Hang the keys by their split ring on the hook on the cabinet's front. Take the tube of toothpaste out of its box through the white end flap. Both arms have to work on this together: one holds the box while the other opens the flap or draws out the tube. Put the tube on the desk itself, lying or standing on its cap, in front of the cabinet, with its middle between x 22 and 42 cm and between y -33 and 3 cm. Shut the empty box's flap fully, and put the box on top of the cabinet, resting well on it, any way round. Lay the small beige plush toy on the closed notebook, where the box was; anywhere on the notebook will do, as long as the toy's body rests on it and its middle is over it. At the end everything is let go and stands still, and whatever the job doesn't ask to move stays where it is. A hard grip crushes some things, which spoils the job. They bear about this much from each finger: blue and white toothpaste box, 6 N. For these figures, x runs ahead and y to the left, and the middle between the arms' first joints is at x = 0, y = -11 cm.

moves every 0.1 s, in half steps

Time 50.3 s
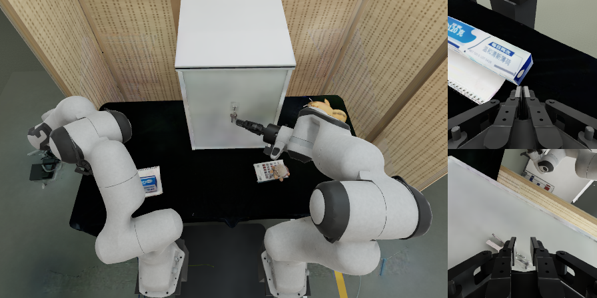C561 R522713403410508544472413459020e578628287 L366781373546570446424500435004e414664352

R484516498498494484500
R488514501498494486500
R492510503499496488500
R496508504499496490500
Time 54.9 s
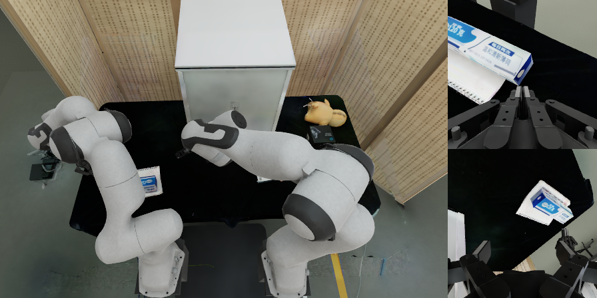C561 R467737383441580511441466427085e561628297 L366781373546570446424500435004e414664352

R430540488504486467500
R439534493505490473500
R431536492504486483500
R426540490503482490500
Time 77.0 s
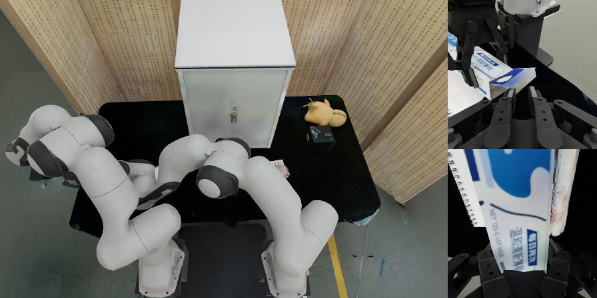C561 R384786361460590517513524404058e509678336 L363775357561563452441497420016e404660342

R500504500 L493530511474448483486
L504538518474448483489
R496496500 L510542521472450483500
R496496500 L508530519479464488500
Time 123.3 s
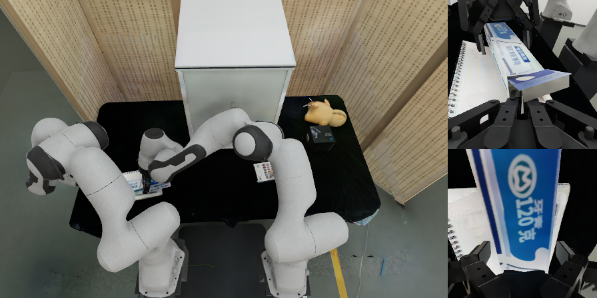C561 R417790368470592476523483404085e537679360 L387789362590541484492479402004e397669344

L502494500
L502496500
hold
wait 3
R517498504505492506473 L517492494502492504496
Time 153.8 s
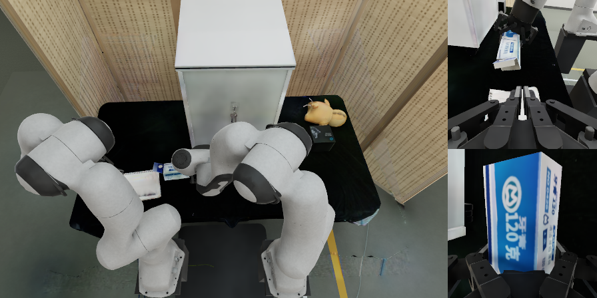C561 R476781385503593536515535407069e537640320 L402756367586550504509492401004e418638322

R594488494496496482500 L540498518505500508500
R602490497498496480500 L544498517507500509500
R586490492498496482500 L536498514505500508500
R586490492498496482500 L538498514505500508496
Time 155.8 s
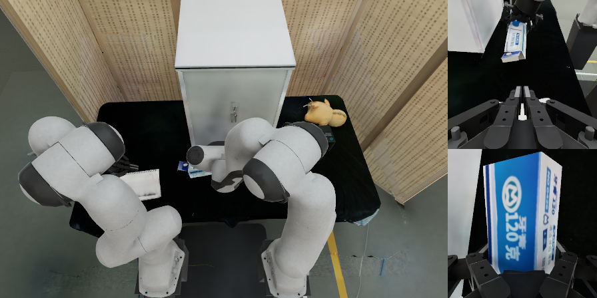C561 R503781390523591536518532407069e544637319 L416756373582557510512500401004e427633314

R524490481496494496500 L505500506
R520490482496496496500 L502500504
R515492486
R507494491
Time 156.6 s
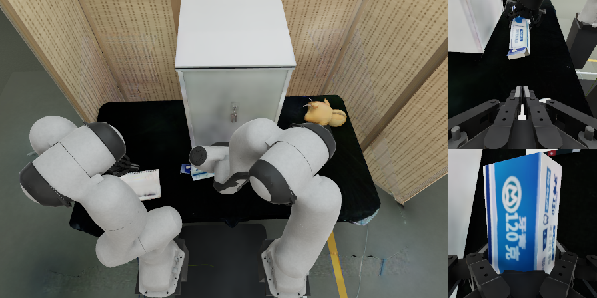C561 R506779388523591535521530407069e547635317 L416756374581558509512500401004e427633314

R496506502
R498504502
R498504504
R498504504
R498504504
R496504502
R496504502
R496504502
R496504504
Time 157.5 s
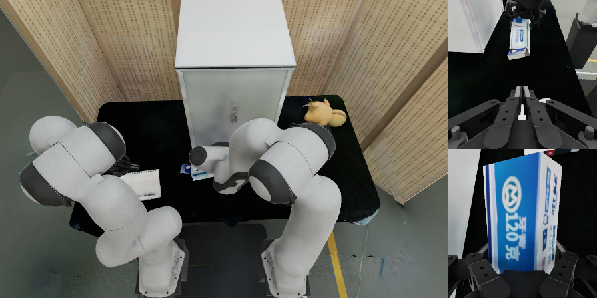C561 R506780387524591534520530407069e547635317 L416756374581558509512500401004e427633314

R496502504
R496502504
hold
hold
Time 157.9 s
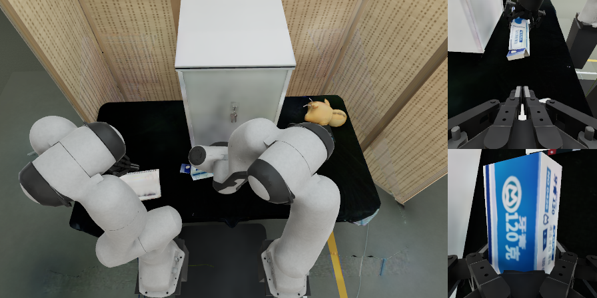C561 R505780388524591534520530407069e546635317 L416756374581558509512500401004e427633314

hold
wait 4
R494498497502500486500
R489496495505500471500
R483494496504500467500
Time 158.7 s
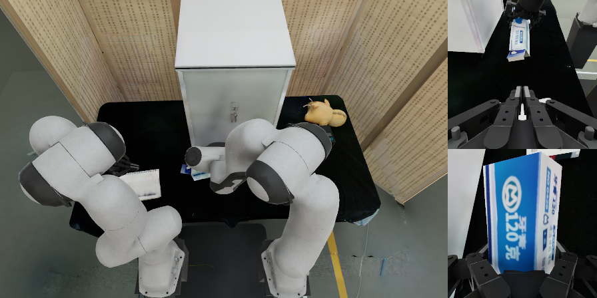C561 R506779388531589535522529407069e544636317 L416756374581558509512500401004e427633314

R477492496505500469500
R478490500505500473500
R484486504503500475500
R487482506503500475500
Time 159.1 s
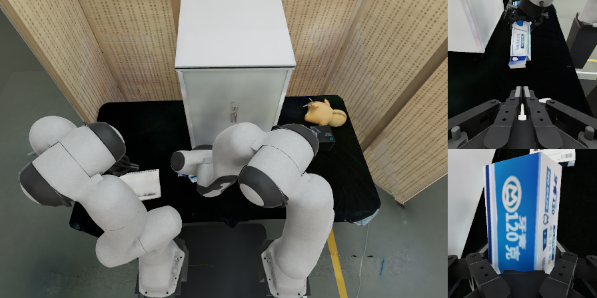C561 R502778386542583537526528407069e539638317 L416756374581558509512500401004e427633314

R489480505503500475500
R487478506503500473500
R486478504503500473500
R484480504503500473500
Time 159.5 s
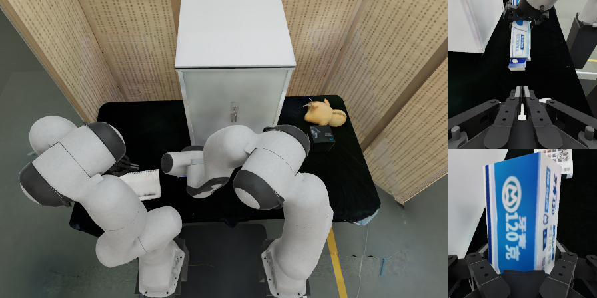C561 R501775386552577538529526408069e536639317 L416756374581558509512500401004e427633314

R484480504503500475500
R484480504503500475500
R487478506503500475500
R487478506503500473500
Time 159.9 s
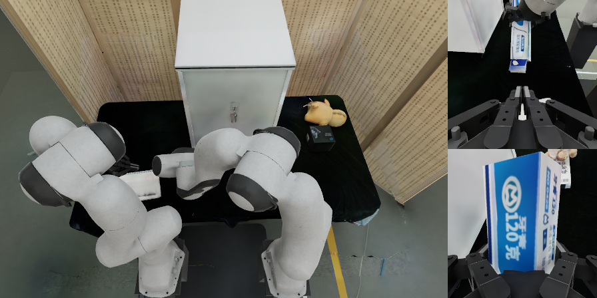C561 R499772386560570539532523408069e531642316 L416756374581558509512500401004e427633314

R485476506503500473500
R489482505502500480500
R491490505501500488500
R495494507501500494500
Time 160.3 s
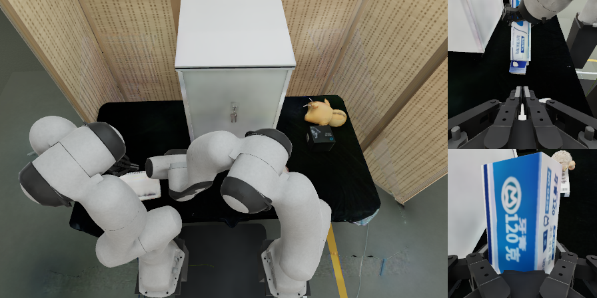C561 R497770386565565539534521408069e528644316 L416756374581558509512500401004e427633314

R499496506
R501494506
R501494506
R501494506
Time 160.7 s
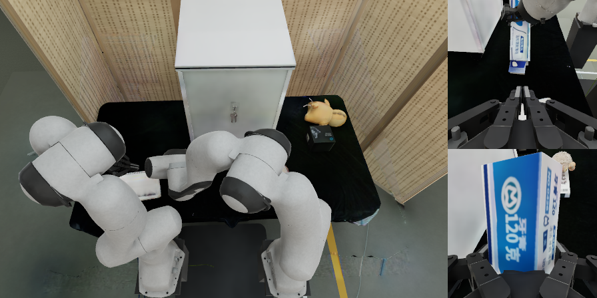C561 R497770386566564539534521408069e528644317 L416756374581558509512500401004e427633314

R500496504
hold
hold
hold
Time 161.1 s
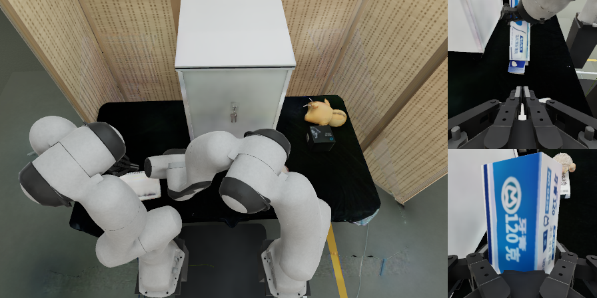C561 R497769386566564540534521408069e527644317 L416756374581558509512500401004e427633314

hold
hold
R510490501 L500500500500500500540
R518480502 L500500500500500500540
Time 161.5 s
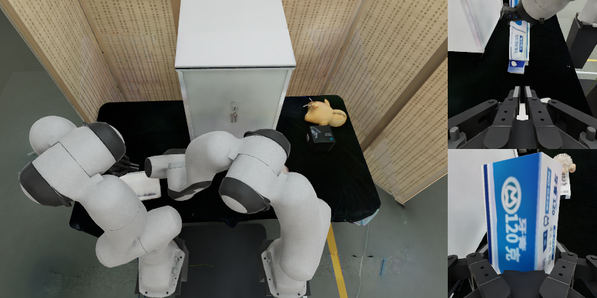C561 R497769387567563539534521408069e527644317 L416756374581558509512500401012e427633314

R526472501 L500500500500500500540
R532462498 L500500500500500500540
R536456496 L521514504500500500540
R542452493 L541526506500500500540
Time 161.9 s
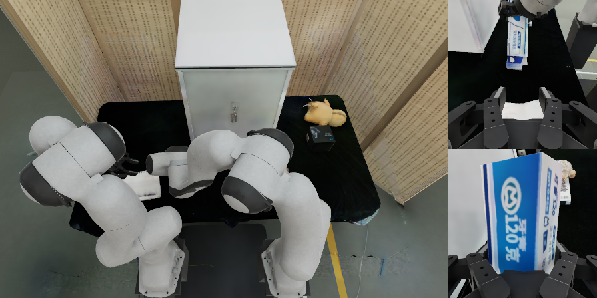C561 R500766388568563539533521408069e529643316 L416757373581557509511499401049e427633315

R543452491 L561540509502500500533
R545452491 L576550514502500500524
R547470493499496508500 L582554517504498502514
R548488495500496514500 L582556517506498503505
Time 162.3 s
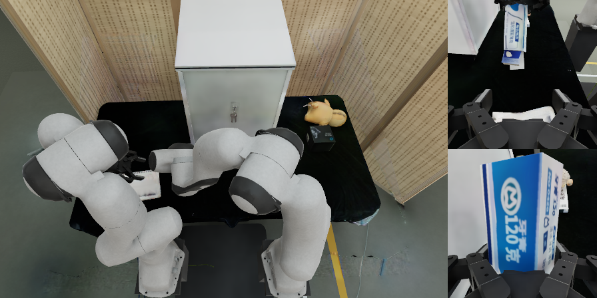C561 R504761388567563538532521408069e534640314 L425762374582556506510497401078e428633318

R550512496498494522500 L580556515506496503500
R552530496499494530500 L578556513506496503500
R554540496500494536500 L576556512506496503500
R553544492502496540500 L574556512506496503500
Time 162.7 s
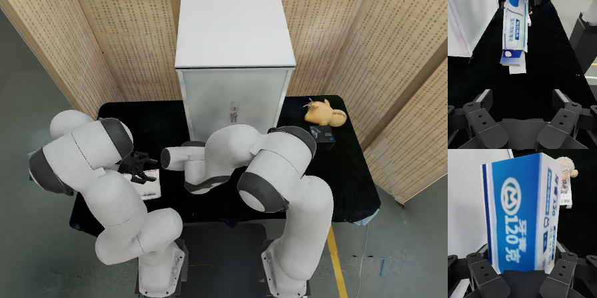C561 R509766390559571538532523408069e539637314 L436769376582556506510497401078e429634321

R549546489503498542500 L574556512506498503500
R547544485503498542500 L574556510507498505500
R540546481501498542500 L574558510507498505500
R536546480501498542500 L573558508507498505500
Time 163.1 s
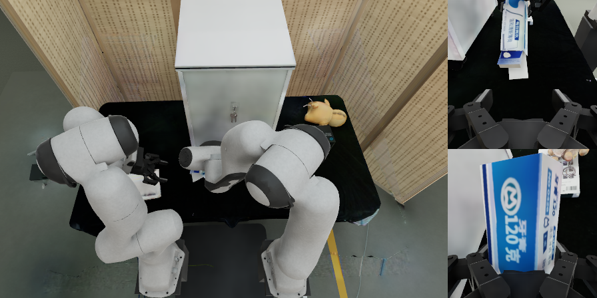C561 R515774391545581538529528408069e545635316 L447775378583556507510497401078e431636326

R532544478500498540500 L567554507507498505500
R526540477500500536500 L559550506507498505500
R521534475500500532500 L549544503505498506500
R511522475501502524500 L532532500505496506500
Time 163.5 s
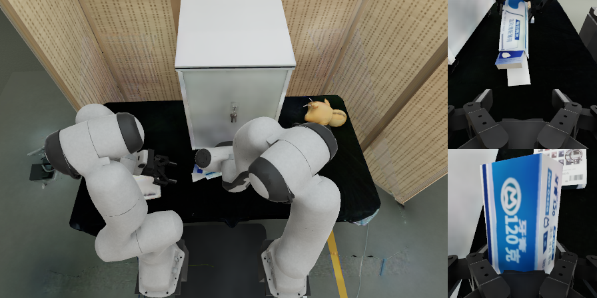C561 R519780392533586539525532409069e547635318 L455781379583556506509497400078e432638331

R505512475500502518500 L526528499505496506500
R499506474499502512500 L522526502507496505500
R495504476499500510500 L522524500507496505500
R495502476499500510500 L524524499505498506500
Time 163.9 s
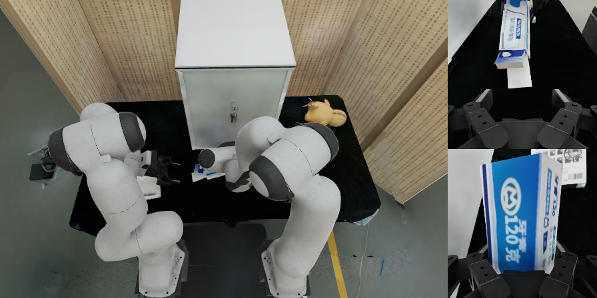C561 R520781391531587539524532408069e548635318 L458783380583555507510498401078e432640334

R495502476499500510500 L524524497505498506500
R500502478501500508500 L522524500505498506500
R500498484 L522524500505498506500
R501494490 L516522500505498506500
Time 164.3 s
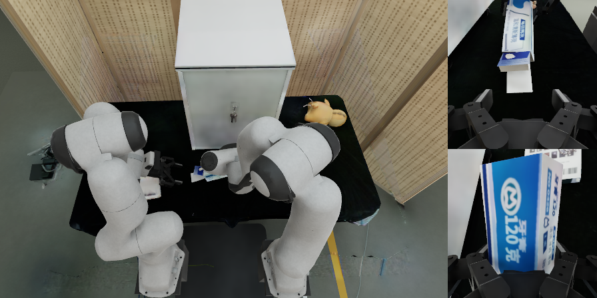C561 R520782389528588539523533408069e549635318 L461785380583555507510497401078e433640335

R500492496 L512518499505498508500
R498494500 L506516501505498508500
L504512502505496508500
L504512502505496506500
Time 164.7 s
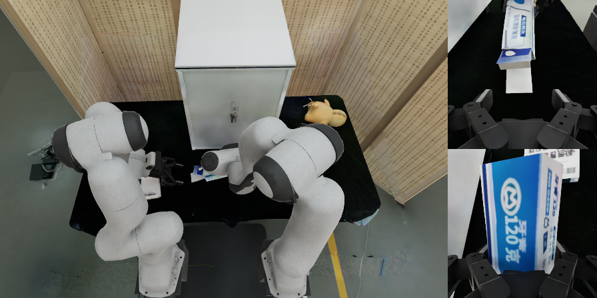C561 R519781388527588539523534409069e550634317 L461786380583556507510498401078e433641336

L504512500505496506500
L506510495505498506500
L505506493
L504502496
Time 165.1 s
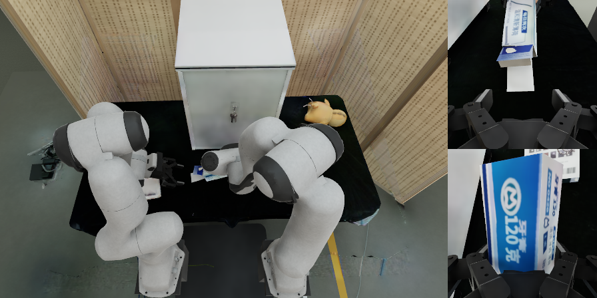C561 R519781388527588539523534409069e550634317 L462787380581557509511500401078e434641336

hold
L498496500
L498496502
L498494502
L498494502
L498494500
L500496500
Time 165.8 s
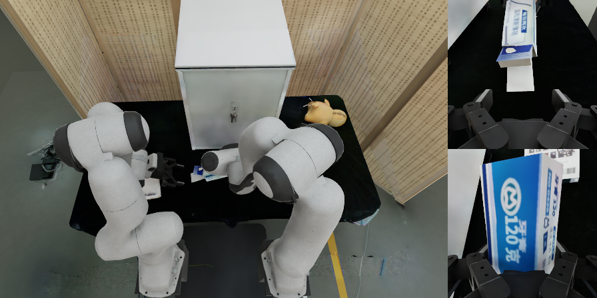C561 R519781388527588539523534409069e550634317 L462787380581558509511500401078e434641336

hold
hold
hold
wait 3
L519510504
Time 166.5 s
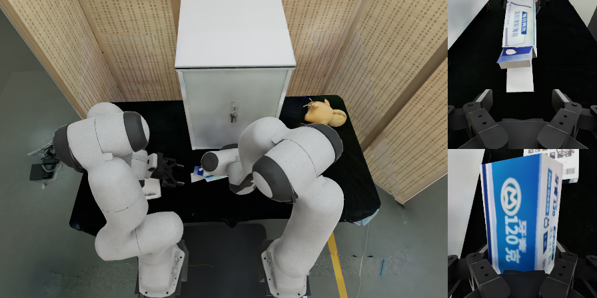C561 R520782388528588539523533409069e550634317 L462787380581558509511500401078e434640335

L537518508500498498500
L539520508
L545526505
L541530506498500500500
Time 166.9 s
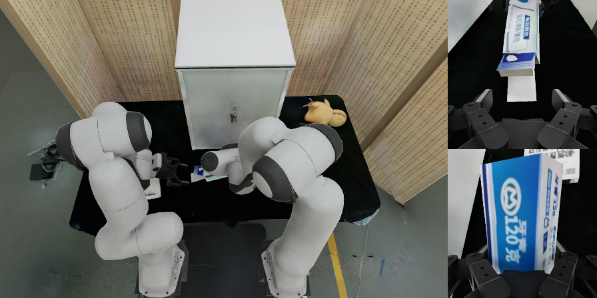C561 R519781388528588539523533409069e550634317 L468788381582557511513500401078e435641336

L539532506
L531528505
L527526505
L523522506
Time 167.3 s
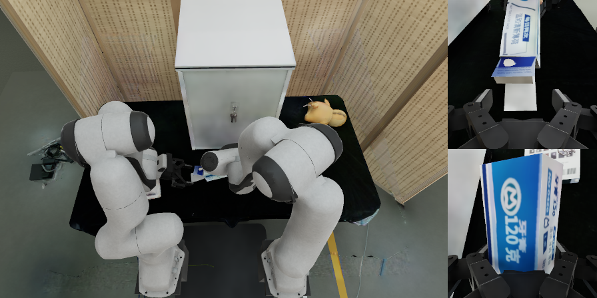C561 R519781389528588539523534409069e549634317 L472790381581557511514499401078e437642338

L521522508
L521522508
L521522508
L523522508
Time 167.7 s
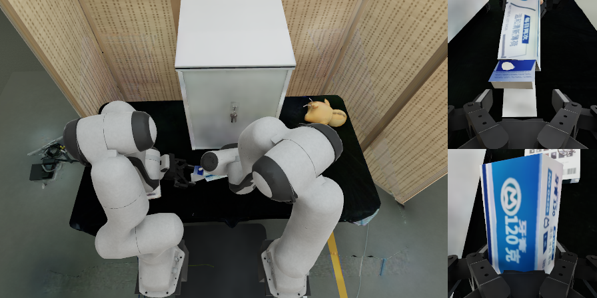C561 R519781389528588539523534409069e549634317 L475790381581557511514499401078e438642339

L519520508
L513518509
L507518509
L505516509
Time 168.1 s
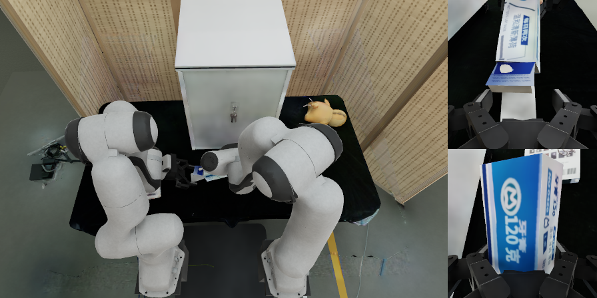C561 R519781389528588539523534409069e549634317 L476791381581557511514499401078e438643340

L505516509
L505516509
L505516509
L503512508
L502508504
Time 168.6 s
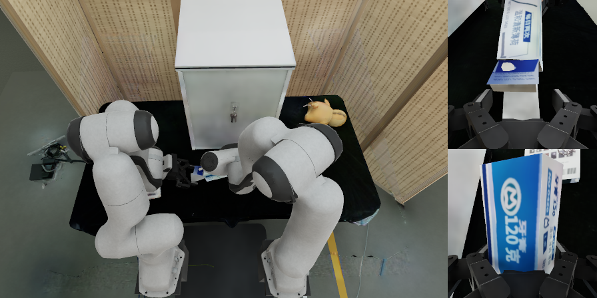C561 R519781389528588539523534409069e549634317 L477793382581557510513499401078e438644342

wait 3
L498496500
L498496500
L498496500
L498496500
L498496500
L498496500
L498496500
L498496500
L498496498
L500496498
hold
hold
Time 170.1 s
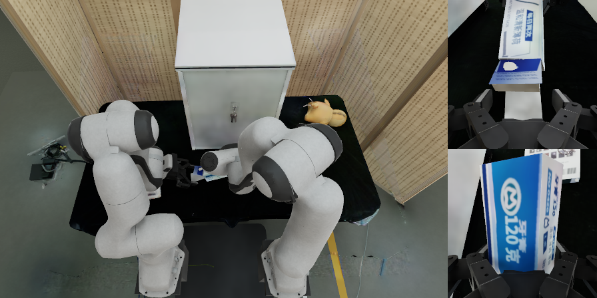C561 R519781389528588539523534409069e549634317 L477793383581557511513500401078e438644342

L500498496
L500500496
L500500496500500500460
L500500496500500500460
L500498498500500500460
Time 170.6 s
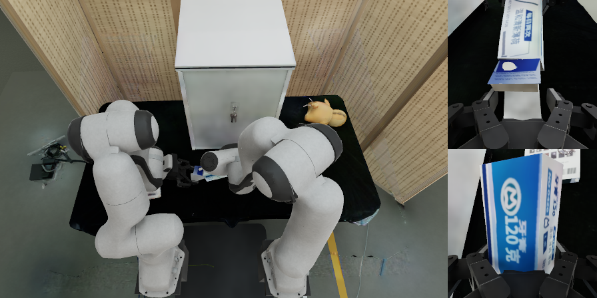C561 R519781389528588539523534409069e549634317 L477793382581557510513500401059e438644342

L500498498500500500466
L498498500500500500476
L500500500500500500485
L500500500500500500485
L500500500500500500485
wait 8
R506496501 L498498500
R512492501498500502500 L496496498
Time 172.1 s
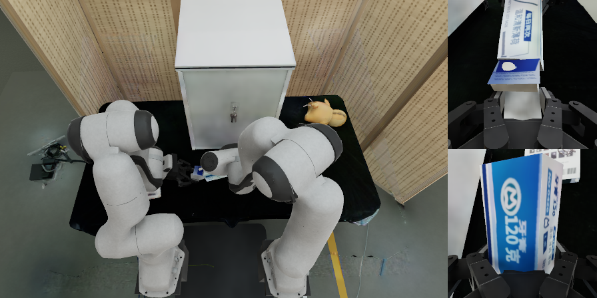C561 R519781389528588539523534409069e549634317 L477793382581557510513500401044e438644342

R520490502 L494496499500500502490
R526488501498500504500 L492496499500500504490
R536484500499498506500 L488496499
R544482497499498506500 L488496499498500504490
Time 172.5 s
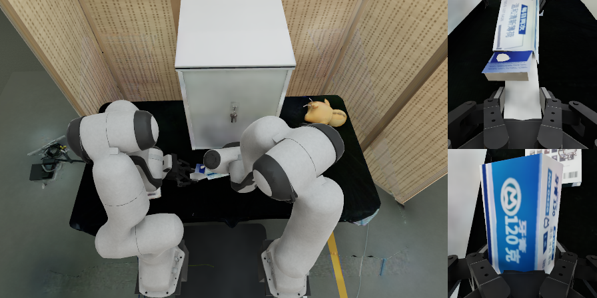C561 R522781390527588539521534408069e551634318 L476793382580559511513500401044e438644341

R552478494497496508500 L486496498499500506490
R555478492497496508500 L484494498499500506490
R557478490497494508500 L484494498497500506490
R557478490499494508500 L483494496496502504490
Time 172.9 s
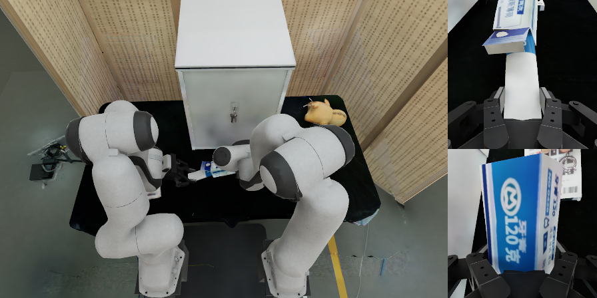C561 R529780392525589538519534408069e555633317 L473793382578562512514501401044e438643340

R557480488499494508500 L485494496496502504490
R555480488497494508500 L485494496496502504490
R553482486497494508500 L485494496495502507490
R549484487497494506500 L485494496495502507490
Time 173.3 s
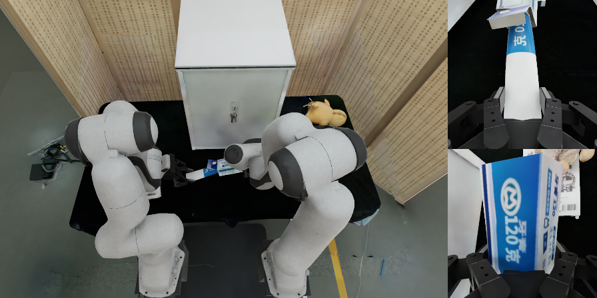C561 R536778392522590538517535408069e560631316 L471793382576564512514502401044e438642339

R539486486498492504500 L489494495494502505490
R533488486498492504500 L491494495494504503490
R527490485498492504500 L493494495494504503490
R527490485498494504500 L493494495494504503490
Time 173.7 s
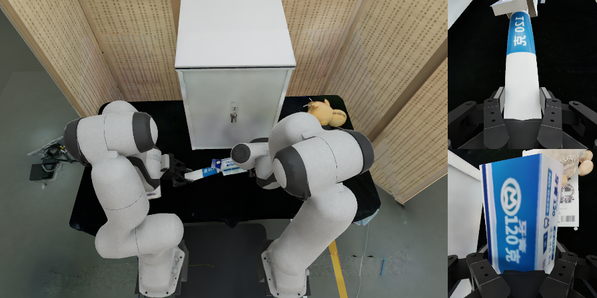C561 R541778393520590538517535408069e562631315 L470793382575565512514502401044e439641338

R525492485498494504500 L495496494
R523492485498494504500 L495496494
R523492487498494504500 L495496494
R525492487498494504500 L494496497496502502490
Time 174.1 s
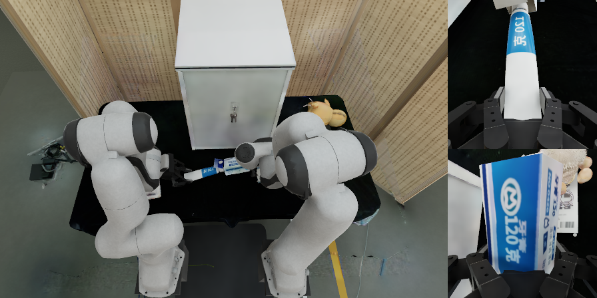C561 R543778393519591538517535408069e564631315 L469793381574566512514502401044e439641338

R521490486498494504500 L496496496
R514490484498494504500 L498494496
R508490485498494502500 L500494496
R506492483498494502500 L500494498
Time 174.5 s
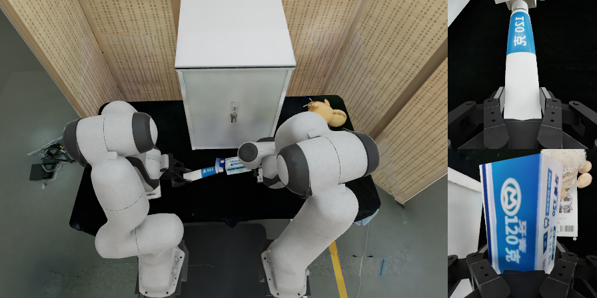C561 R545777393518591537516535408069e565631315 L468793381574566512514502401044e439641337

R506492485498494502500 L500496498
R506492483498494502500 L502496498
R507492487
R505494491
